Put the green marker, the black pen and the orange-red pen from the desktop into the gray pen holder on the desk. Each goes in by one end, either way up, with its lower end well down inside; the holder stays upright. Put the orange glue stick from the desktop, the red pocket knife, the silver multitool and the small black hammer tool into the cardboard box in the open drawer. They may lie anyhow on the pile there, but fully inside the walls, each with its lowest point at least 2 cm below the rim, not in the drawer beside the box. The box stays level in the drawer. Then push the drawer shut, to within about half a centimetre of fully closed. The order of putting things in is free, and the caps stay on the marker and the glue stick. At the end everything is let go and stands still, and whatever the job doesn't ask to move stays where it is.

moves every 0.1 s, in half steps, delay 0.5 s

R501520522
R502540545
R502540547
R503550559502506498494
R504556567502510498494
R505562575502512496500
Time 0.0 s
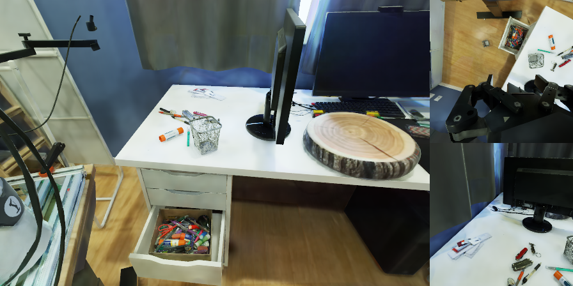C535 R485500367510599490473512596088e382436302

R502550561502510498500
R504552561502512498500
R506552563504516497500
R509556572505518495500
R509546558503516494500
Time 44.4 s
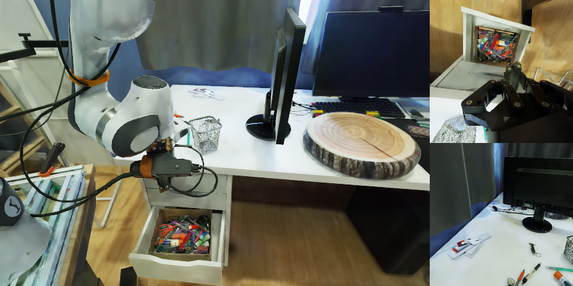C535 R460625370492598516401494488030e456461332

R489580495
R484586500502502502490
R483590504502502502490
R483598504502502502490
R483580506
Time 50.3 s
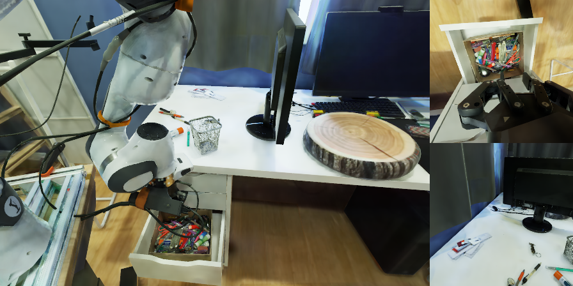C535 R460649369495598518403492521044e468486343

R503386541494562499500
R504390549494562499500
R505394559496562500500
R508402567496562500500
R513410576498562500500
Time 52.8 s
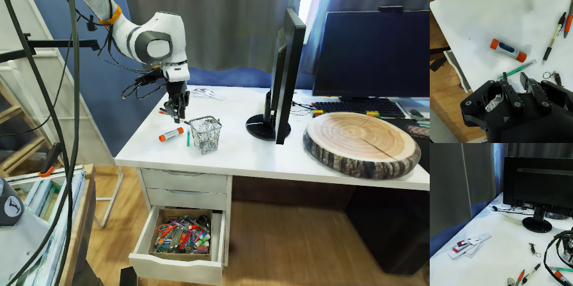C535 R467602432499600500543500590033e410460362

R523512557500514498500
R518510551500510498500
R516506546500508498500
R515506542500508498500
R513504540502508498500
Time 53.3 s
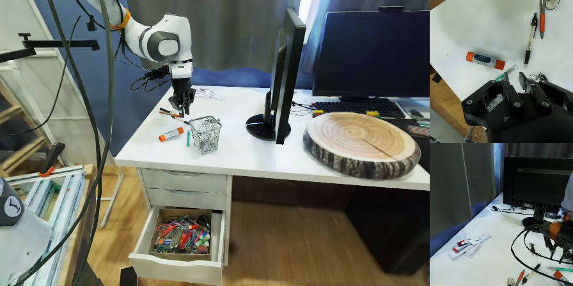C535 R469605446499600499555501584028e410470370

R511504538502508498500
R512504536502508498500
R508504533500508498500
R506504529500508498500
R505504523500506498500
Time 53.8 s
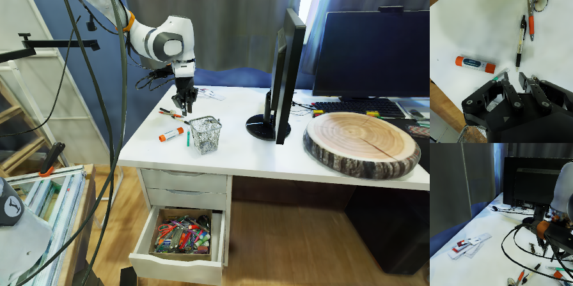C535 R471606452499600499557501582028e411476373

R506504519500506498500
R506502515502506498500
R506500515502508498500
R506500515502508498500
R506500513
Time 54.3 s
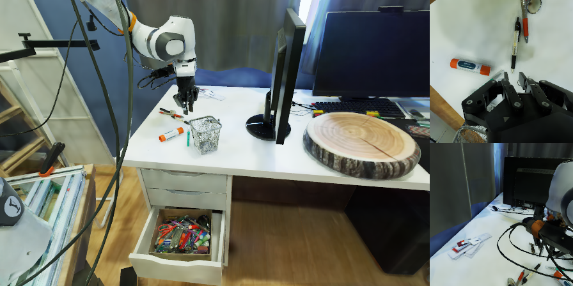C535 R471606456499600499557501582028e412478374

R503502510
R501502506
hold
hold
hold
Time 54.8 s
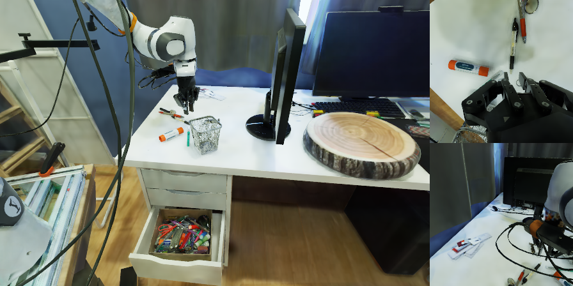C535 R472606457500600499559501581028e412479375

hold
hold
R496512501
R489524505
R487540508
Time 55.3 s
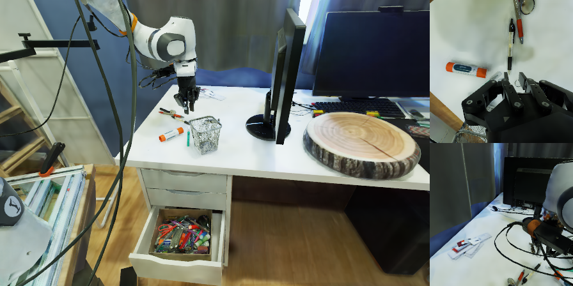C535 R472607458500600500560500580028e412480375

R489554511
R495556511
R501556510
R505548511
R507542511
R507532511
R505526511
R505520511
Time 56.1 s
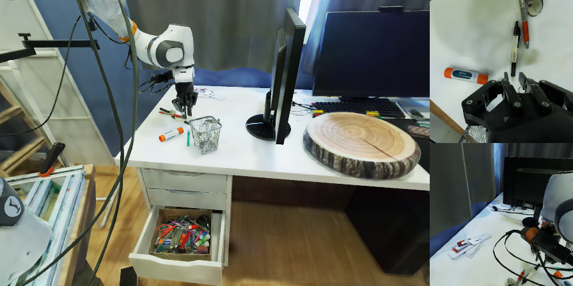C535 R469614458499600498559502580028e412484377

R503518510
R503514508
R503512508
R503510506
R503508506
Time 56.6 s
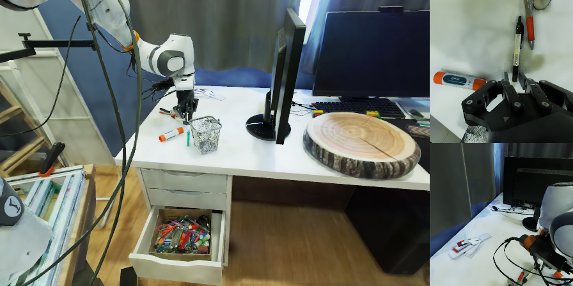C535 R469621458500600498560502580028e413488379

R503506506
R503506506
R503506506504500499472
R501506504502500500472
R500506502500498500476
